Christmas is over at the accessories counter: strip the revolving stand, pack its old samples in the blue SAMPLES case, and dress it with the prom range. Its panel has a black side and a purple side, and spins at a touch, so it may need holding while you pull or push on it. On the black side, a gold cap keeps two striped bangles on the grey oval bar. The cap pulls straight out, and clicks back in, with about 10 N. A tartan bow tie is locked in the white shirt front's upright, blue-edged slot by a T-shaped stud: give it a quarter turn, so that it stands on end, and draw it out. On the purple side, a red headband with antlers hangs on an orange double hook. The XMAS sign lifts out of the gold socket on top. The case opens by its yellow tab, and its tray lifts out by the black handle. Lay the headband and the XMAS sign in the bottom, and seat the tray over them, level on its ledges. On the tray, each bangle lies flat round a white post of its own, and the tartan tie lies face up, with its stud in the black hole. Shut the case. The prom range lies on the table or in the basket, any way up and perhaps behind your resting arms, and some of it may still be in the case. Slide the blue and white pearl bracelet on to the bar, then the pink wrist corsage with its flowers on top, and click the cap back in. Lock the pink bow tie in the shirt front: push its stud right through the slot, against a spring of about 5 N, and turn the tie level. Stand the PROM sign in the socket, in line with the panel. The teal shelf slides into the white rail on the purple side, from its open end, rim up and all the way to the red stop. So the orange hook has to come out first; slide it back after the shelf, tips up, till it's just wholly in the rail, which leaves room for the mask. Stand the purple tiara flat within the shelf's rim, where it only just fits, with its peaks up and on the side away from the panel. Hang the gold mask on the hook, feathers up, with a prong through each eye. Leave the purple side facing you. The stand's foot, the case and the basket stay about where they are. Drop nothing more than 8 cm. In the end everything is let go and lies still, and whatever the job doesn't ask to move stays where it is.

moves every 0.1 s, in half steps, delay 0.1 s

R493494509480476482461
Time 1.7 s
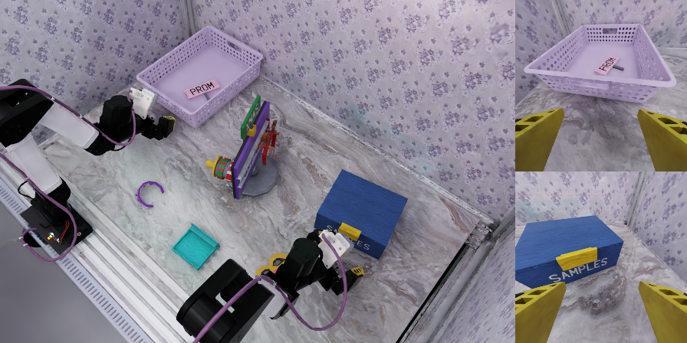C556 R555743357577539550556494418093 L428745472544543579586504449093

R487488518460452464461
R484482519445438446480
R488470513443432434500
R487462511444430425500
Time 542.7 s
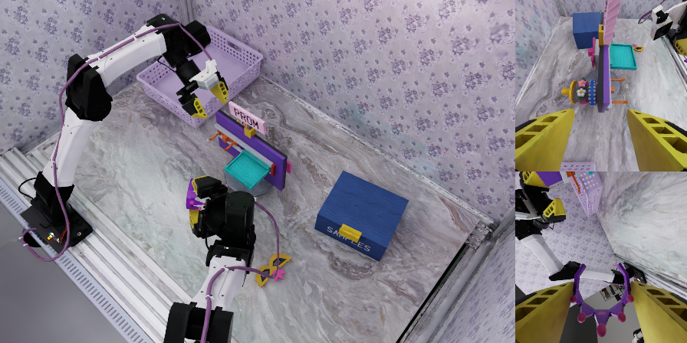C556 R465718384442531575488588454071 L474718448556564447434496425065

R598512538483540382500 L532502466506500493500
R598510533476534376500 L528492472506500493500
R599518529465526374500 L519484488506498493495
R597532525456522373500 L514480497506498493495
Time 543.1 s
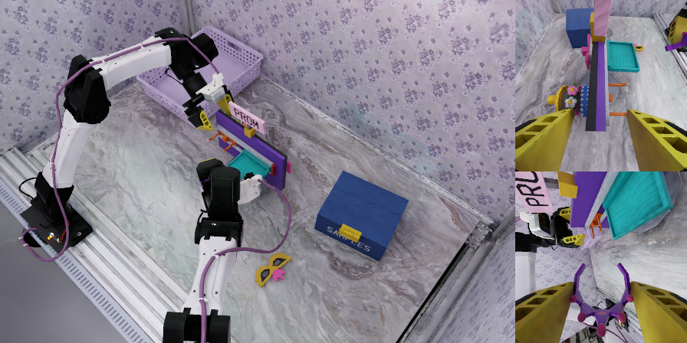C556 R475714393480552583525585453071 L478723442554564446433495426064

R596534521448516374500 L511478500507498495490
R593524518443512374500 L508478499507498495490
R581510527447508383500 L507478497505498496490
R572504532450504391500 L507478497505498496490
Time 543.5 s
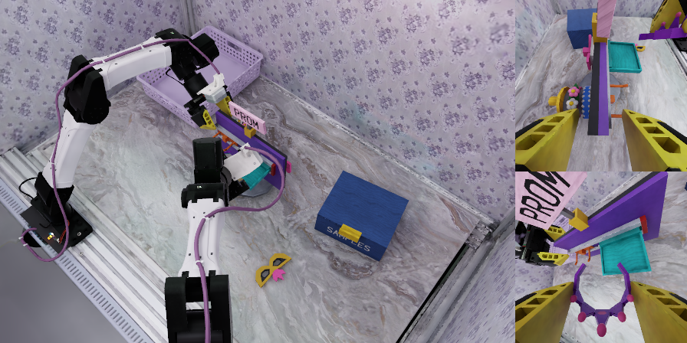C556 R485715403520566572561550438071 L478723442555564446433496426051

R560518528456502412500 L505480496505498496490
R549532522462502429500 L504486499504500499490
R538548498467502453500 L502496499502500499490
R528552485473502469500 L501504502501500502490
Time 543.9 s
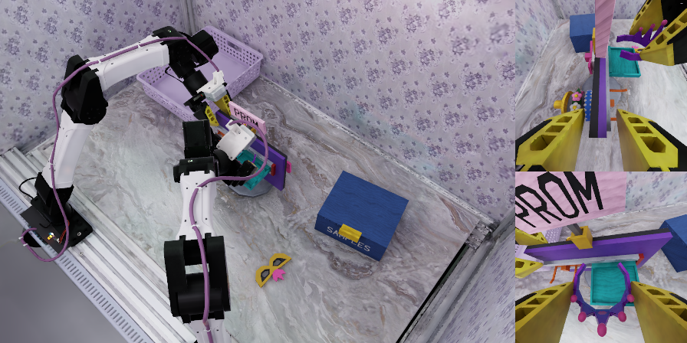C556 R492719411547564561574510433071 L479720442557564448433498425034

R521534481482502481500 L501504504501500502490
R517524483486502486500 L501504504501500502490
R513524484487502488500 L501504504503500501491
R513524484488504490500 L501504502501500502495
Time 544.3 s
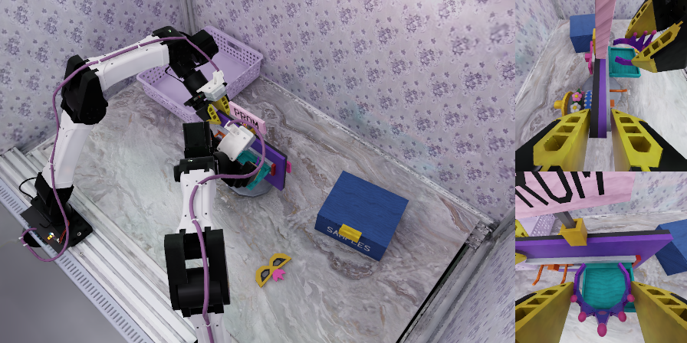C556 R493720410549564559574505433071 L479720442557564448433499425020

R511524485488504490500 L501506502
R511524485488502492500 L501504502
R510524486488502492500 L498506501
R506520487492500495500 L497508499
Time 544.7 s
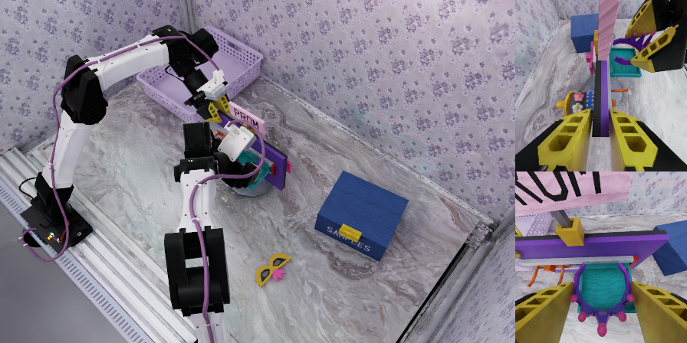C556 R494721410551563558574502433071 L479719442557564449434500425018

R503514492494500496500 L497510499
R502508493 L497508499
L497508499
L499508498
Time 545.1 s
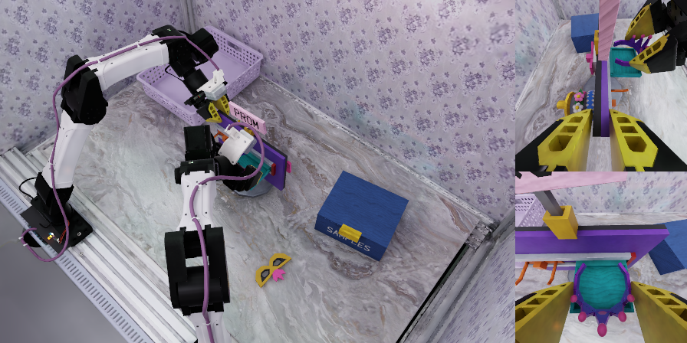C556 R494723409553564556574499432071 L479719442557564449434500425018

L497508499
L499508498
L499508498
L500508500
L500506500
L500504500
hold
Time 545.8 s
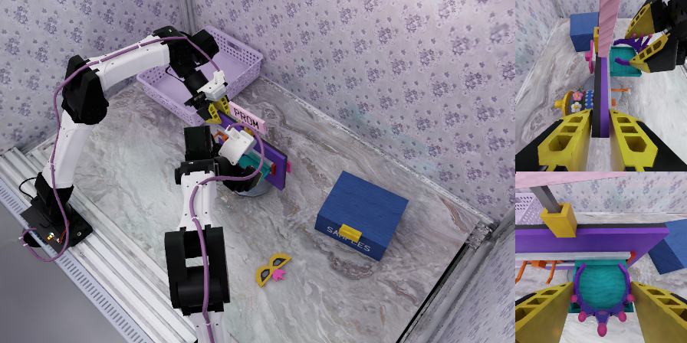C556 R495723408553564556574498432071 L479720442557564448434498425018

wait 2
R499502503
R498506505
R498512505
R498518505
R500516506
R499510509
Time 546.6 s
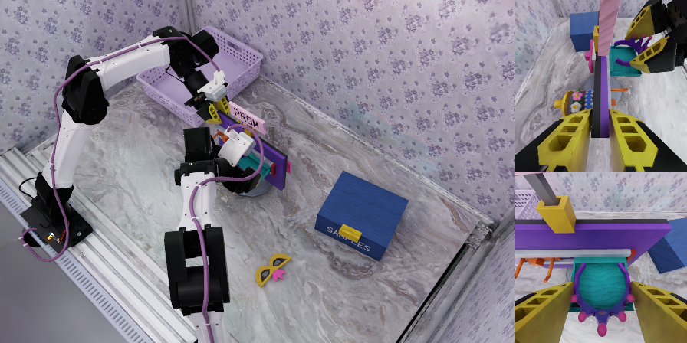C556 R494725407553565555574497433071 L479720442556564448434498425018

R499502513
R499502513
R499502513
R499502513
R500502511
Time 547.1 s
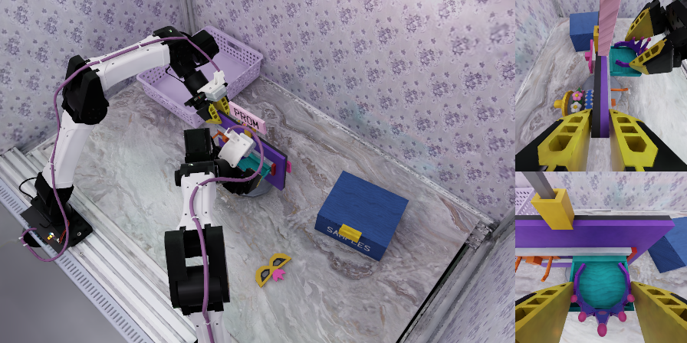C556 R494726408553565555574497433071 L479720442556564448434498425018

R500498506
R500496504
hold
hold
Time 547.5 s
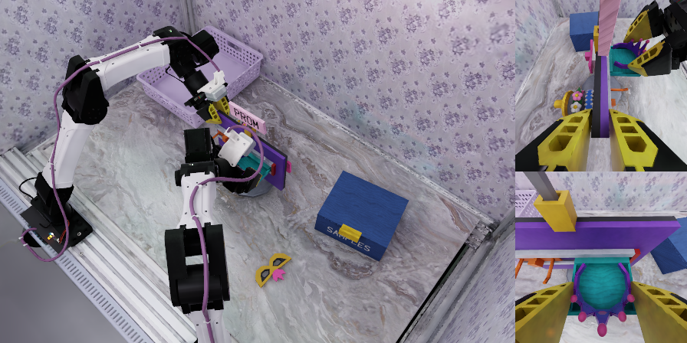C556 R494726409553564556574498433071 L479720442556564448434498425018

hold
R502506499497500503500
R504512499493502505500
R506512500494502507500
R507510502494502507500
R504502500497502508500
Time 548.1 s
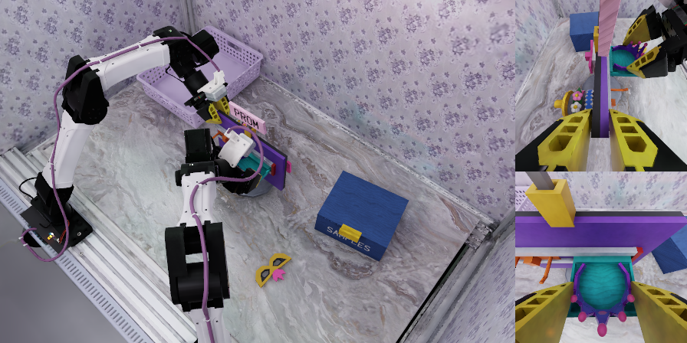C556 R494727409553565555574497433071 L479720442557564448434498425018

R503500501497502508500
R502496499497502508500
R504496499496502506500
R504496499498502505500
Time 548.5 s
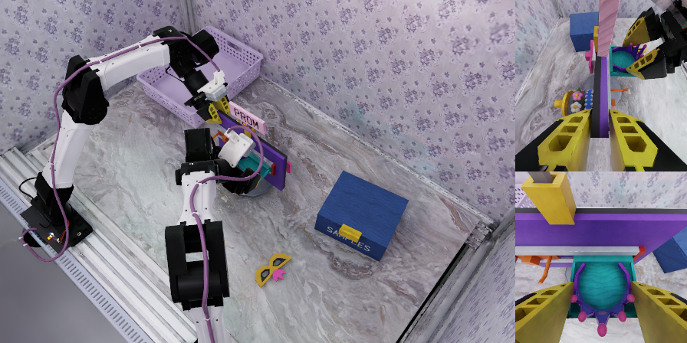C556 R494728409552566554574497433071 L479720442557564448434498425018

R504496499498500505500
R504498499
R504498499
hold
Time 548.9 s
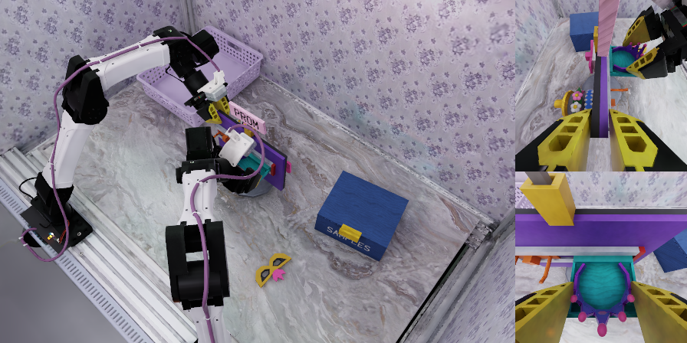C556 R494728409551567554574497433071 L479720442557564448434498425018

hold
hold
hold
R501498502502502499514
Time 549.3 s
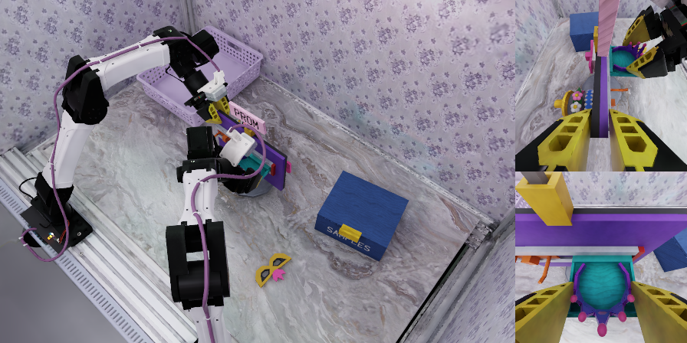C556 R494728409551568553574498433071 L479720442557564448434498425018

R500498500502502499509
R500498500500500500505
hold
hold
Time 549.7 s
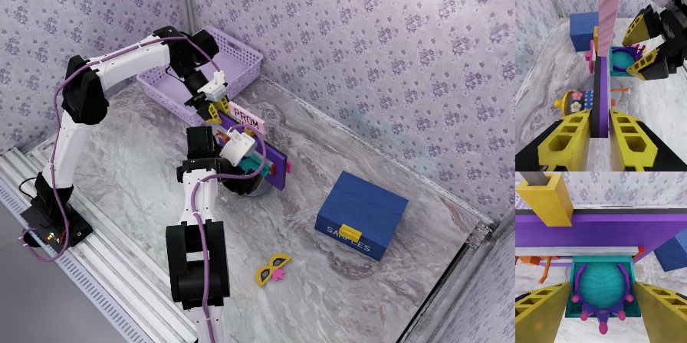C556 R494728409551568553574498432080 L479720442557564448434498425018

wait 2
R503506490496502500500
R506510483491504499500
R492490467491504499500
R478468455491504499500
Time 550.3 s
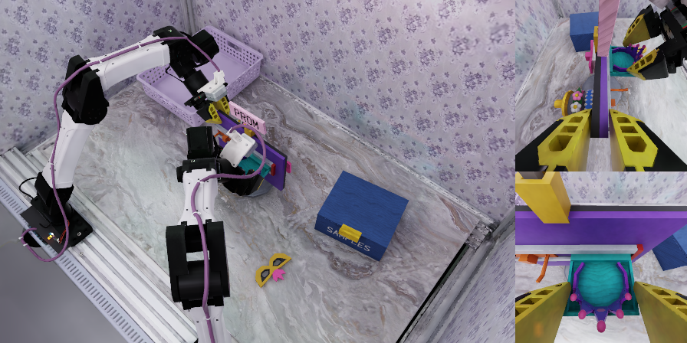C556 R494728408551569552573497432080 L479720442557564448434498425018

R455446444493498503500
R438422438496494506500
R450434420491492516500
R476460404485494527500
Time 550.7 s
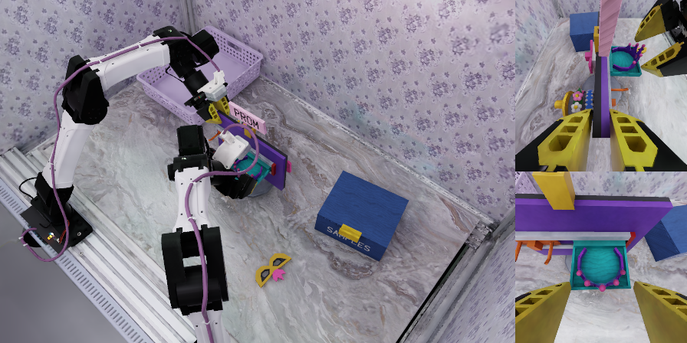C556 R489723402549573549574495433080 L479720442557564448434498425018

R511512378469498536494
R530552360458500542494
R540582346449498545488
R534588343447494546488
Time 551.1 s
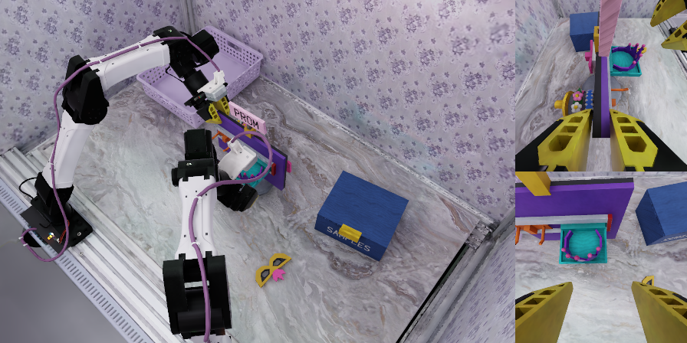C556 R492722387537584540573500432073 L479720442557564448434498425018

R528582350451494546489
R528576354454494548495
R526566377463494542500
R524560395471496537500
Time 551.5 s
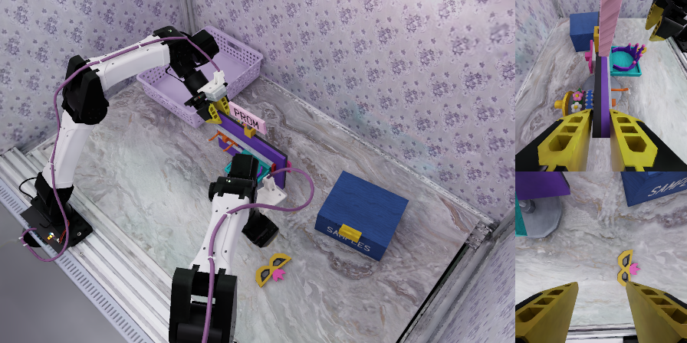C556 R503734367519597517569499428061 L479720442557564448434498425018

R509560417479494529500
R500562432483494524500
R485556450486492518500
R478550465490492512500
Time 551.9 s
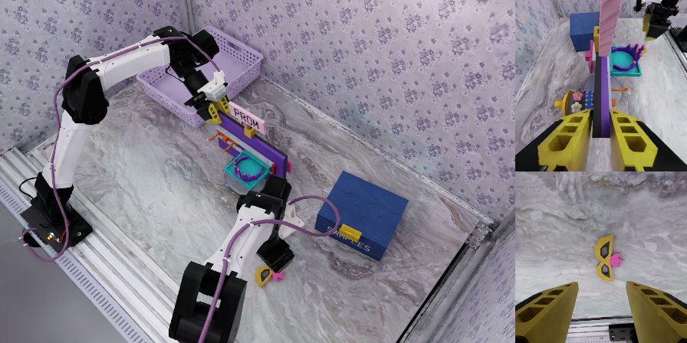C556 R508743354508600505567498425061 L479720442557564448434498425018

R480534480493492509500
R482526486495494508500
R486520490497494508500
R485518489497494508500
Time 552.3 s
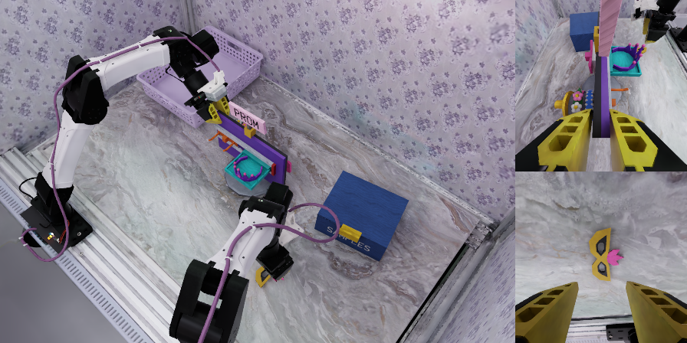C556 R508746353506600503567498426061 L479720442557564448434498425018

R485518489497494508500
R484518487496494506500
R487514488496496506500
R491508493
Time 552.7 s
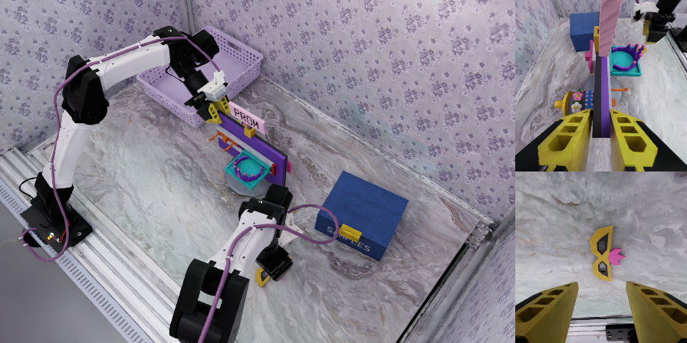C556 R507747352504600502568499427061 L479720442557564448434498425018

R495504498
R497502497
hold
hold
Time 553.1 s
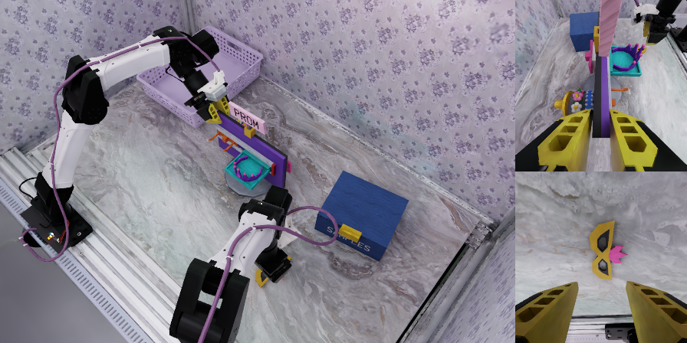C556 R506748351502600502569499428061 L479720442557564448434498425018

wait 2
R501520508504500500500
R504542516509498501500
R502556510507498502500
R500554506504498500500
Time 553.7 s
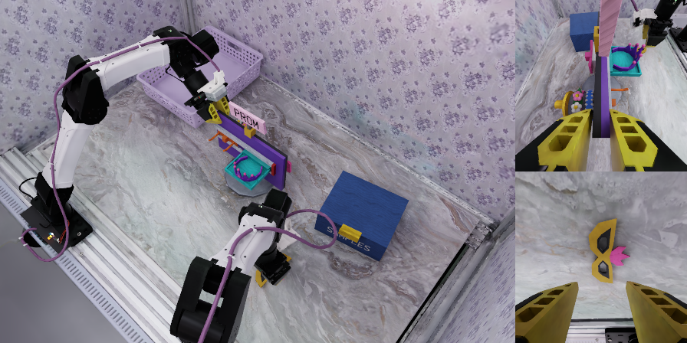C556 R505752351501600502570500428061 L479720442557564448434498425018

R504538509
R505526513
R504518511504500499500
R502516506
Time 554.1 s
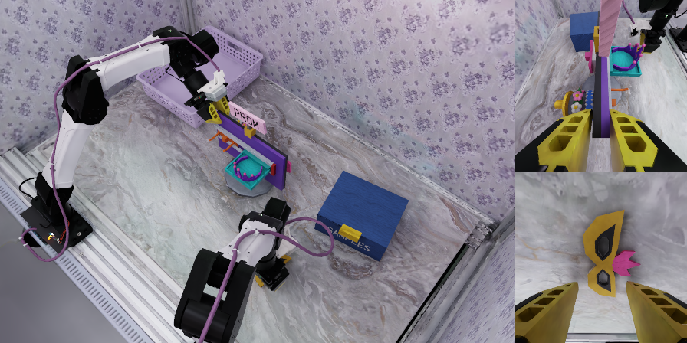C556 R505759350501600502570501429061 L479720442557564448434498425018

R501510502
R501506502
R501502504
R501500504
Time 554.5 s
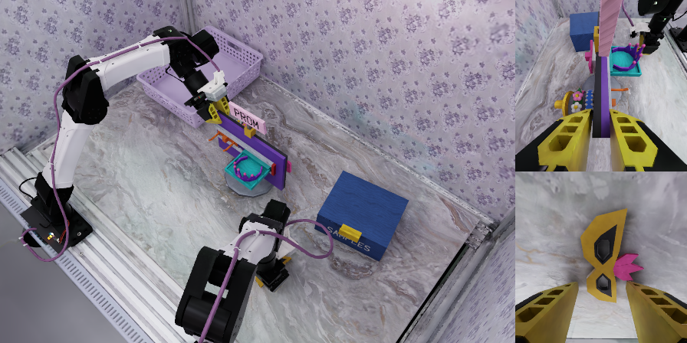C556 R505761351501600502570501429061 L479720442557564448434498425018

hold
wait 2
R500500500500500500495
R500500500500500500495
R500500500498500501493
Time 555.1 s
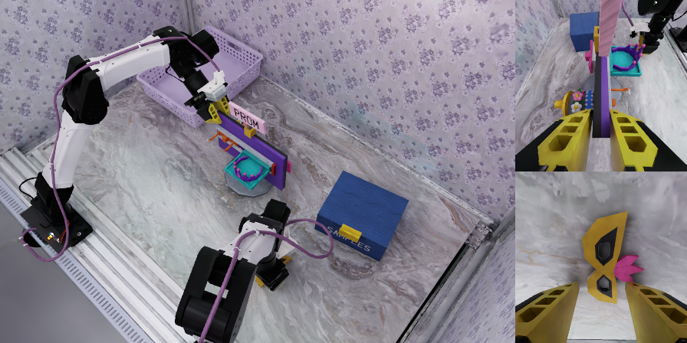C556 R505761351501600503570501429057 L479720442557564448434498425018

R500500500498500501493
R500500500500500500493
R501498502500500500493
R501498502500500500493
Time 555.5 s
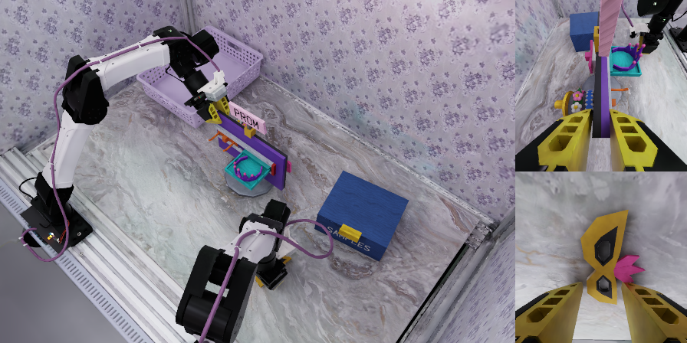C556 R505761351501600502570501429048 L479720442557564448434498425018

R501498502500500500493
R501498502500500500493
R501498502500500500493
R501498502500500500493
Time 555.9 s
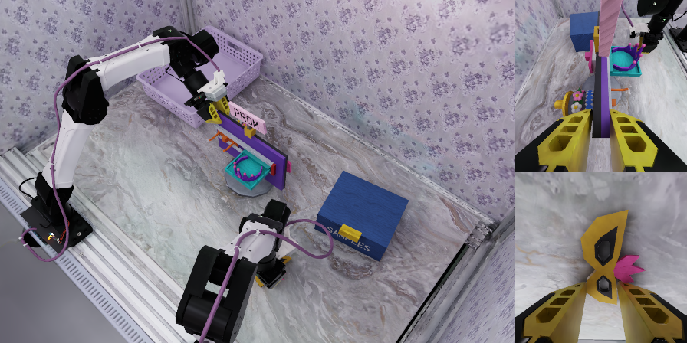C556 R505761351501600502570501429038 L479720442557564448434498425018

R501498502500500500493
R501498502500500500495
R501498502500500500495
R498476494498500501506
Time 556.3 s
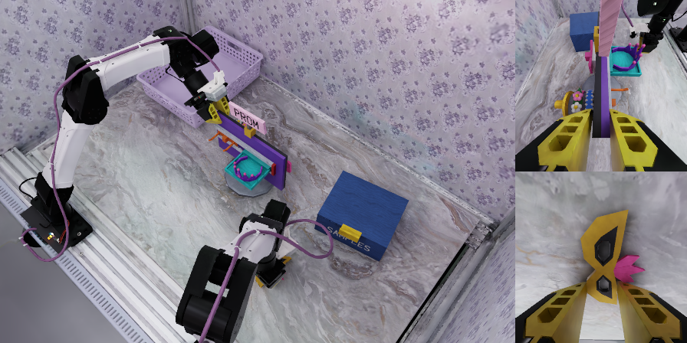C556 R505761351501600502570501429037 L479720442557564448434498425018

R496452489494500502500
R498442494498500501500
R501440502504500499500
R499456498
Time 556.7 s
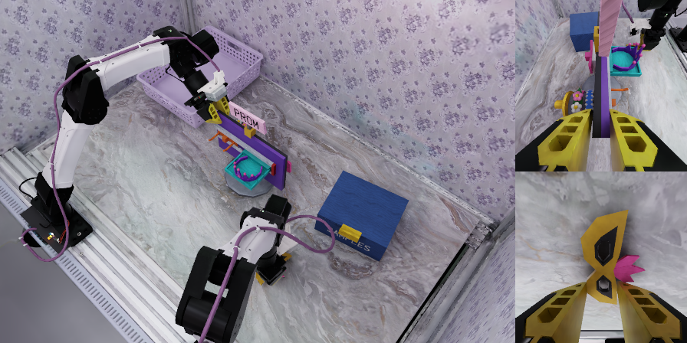C556 R505757351500600501570500429037 L479720442557564448434498425018

R499470496
R498480494
R499482496
R499482498
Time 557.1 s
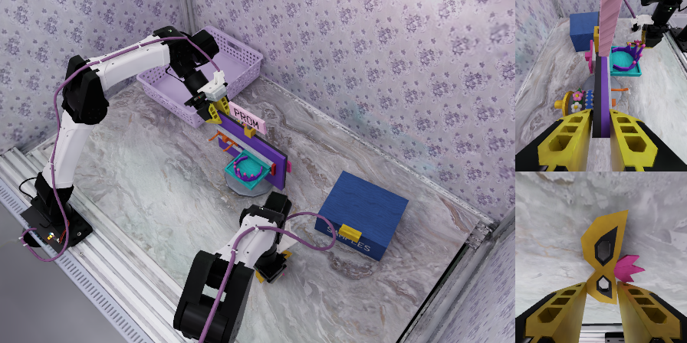C556 R505755351500600501570500429037 L479720442557564448434498425018

R500482500
R501484502
R501488502
R500496500
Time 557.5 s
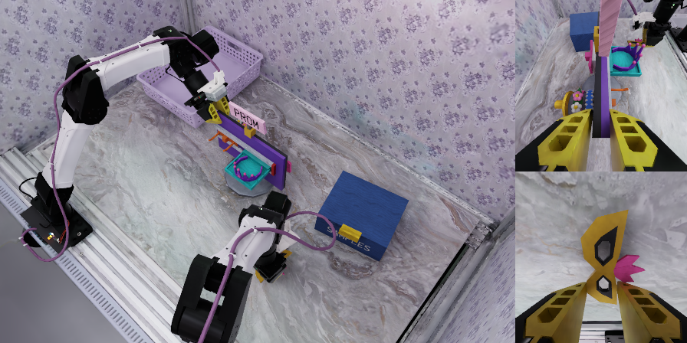C556 R505753351501600502570501429037 L479720442557564448434498425018

hold
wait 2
R505494513503480480500
R510486526508460459500
R498478539514438441500
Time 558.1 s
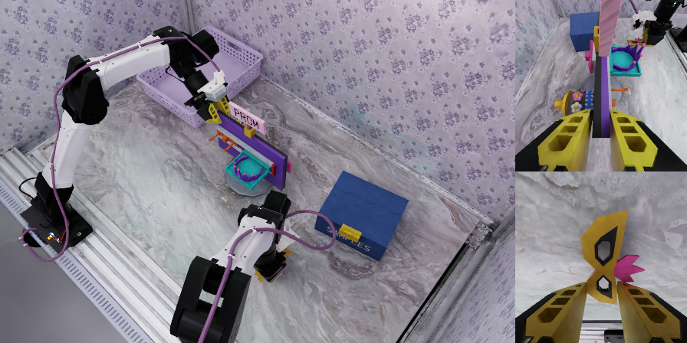C556 R505752351503600503573500432037 L479720442557564448434498425018

R489474545516426430500
R484472547519424422500
R486468553522426417500
R484460560529430412500
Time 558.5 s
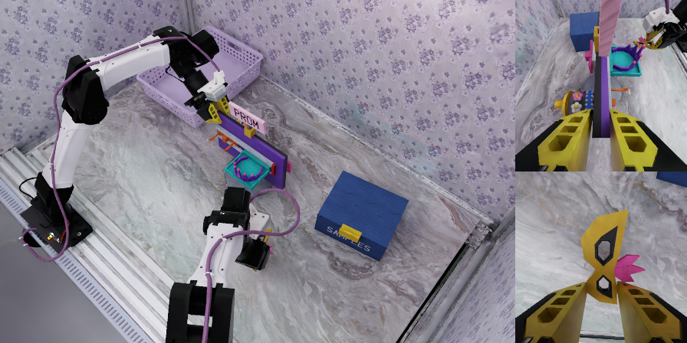C556 R498747357527595517592480465037 L479720442557564448434498425018

R481452567534434410500
R469440582541440405500
R460428592547444405500
R450420605548454402500
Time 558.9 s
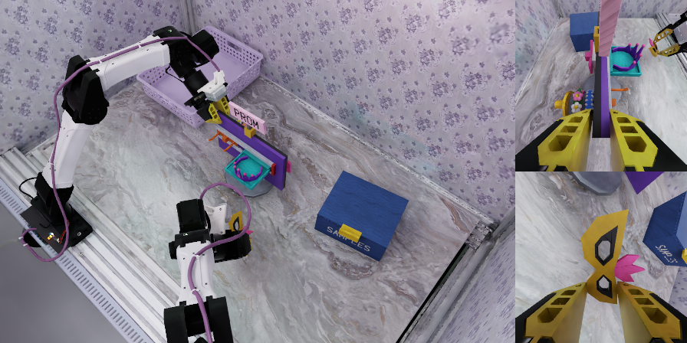C556 R489743364547576545585447500037 L479720442557564448434498425018

R441418610546462401500
R436416625542476403500
R434410630543486406500
R438412630540496414500
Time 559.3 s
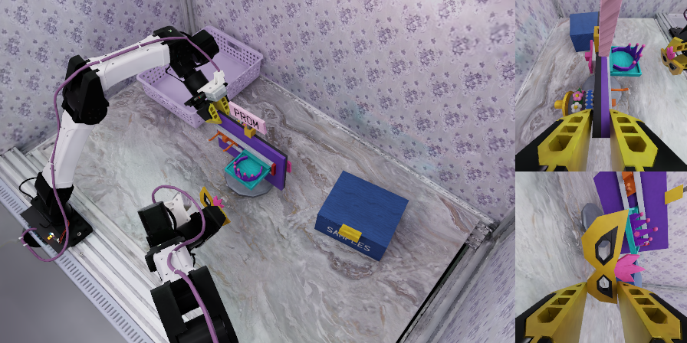C556 R476737383558539572545412513037 L479720442557564448434498425018

R436408629539500423500
R442434629531500430500
R451470624521500436500
R487486612516502451500
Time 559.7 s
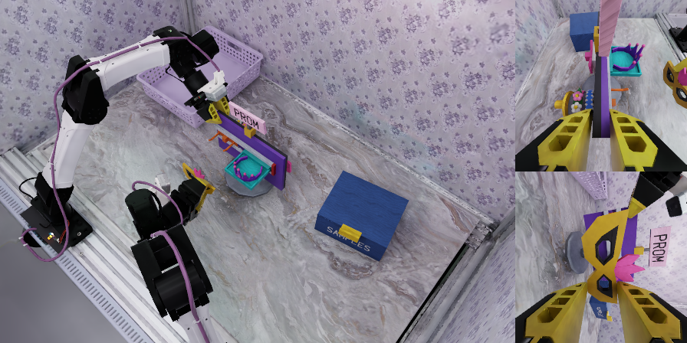C556 R468731400561516578516402507037 L479720442557564448434498425018

R525488600516506468500
R559470576518508487500
R572464565520508497500
R552478547518504502500
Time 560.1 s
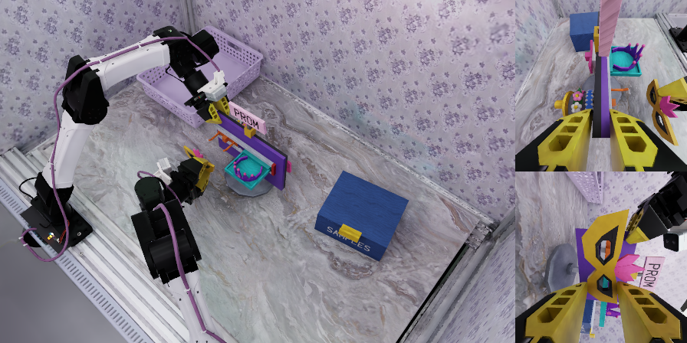C556 R472729416565502576498400505037 L479720442557564448434498425018

R532498535513502501500
R513512518510500503500
R506514510510498503500
R504510505510498503500
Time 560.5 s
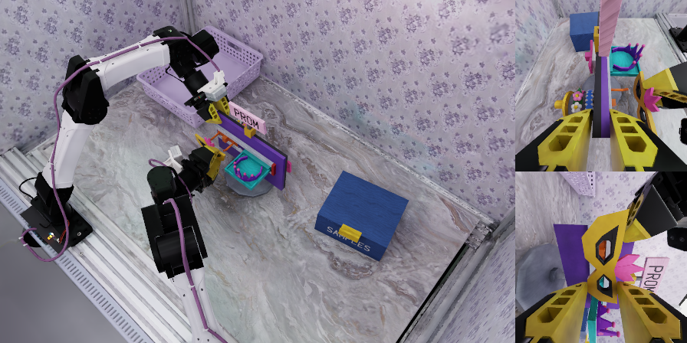C556 R476728420565501576497400503037 L479720442557564448434498425018

R506510504510500505500
R506510504510500505500
R508510503510500505500
R505508502510500505500
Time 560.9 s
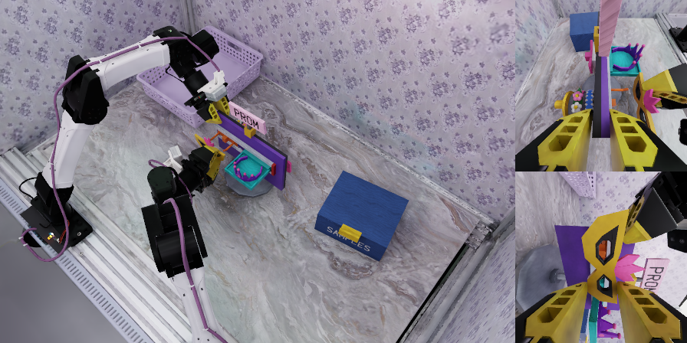C556 R476729421565501576497400503037 L479720442557564448434498425018

R504500500510502505500
R500492500510500505500
R500490500508500503500
R500494500
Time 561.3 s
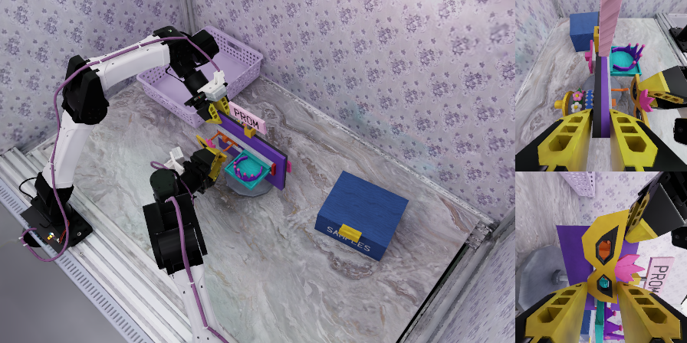C556 R476730421565499576498400501037 L479720442557564448434498425018

hold
hold
hold
hold
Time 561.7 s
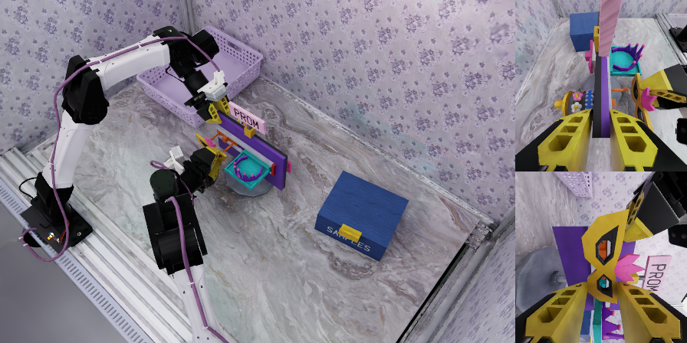C556 R476729421565498576499400499037 L479720442557564448434498425018

R503502507
R507504512
R513504517
R515508516
R514508514
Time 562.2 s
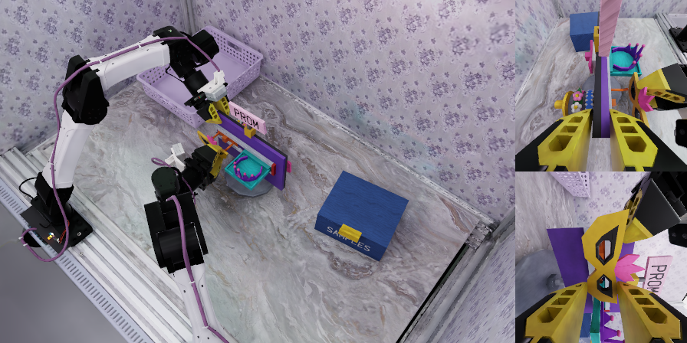C556 R478728423566497575500400497037 L479720442557564448434498425018

R512508515495498498500
R508510510493498498500
R507510508493500498500
R508510505493500498500
